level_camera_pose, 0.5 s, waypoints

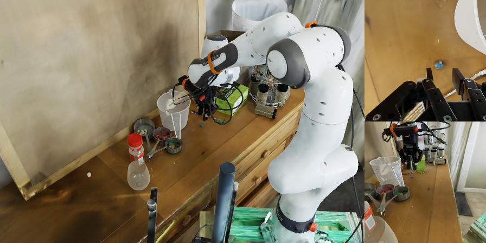R 83 1031 1070, -10 99 -8, -53 2 85, 34. Camera 1091, 0 71 71, 100 0 0
R521758518490599492447502585034

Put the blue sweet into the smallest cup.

R519769517489599493447500585033
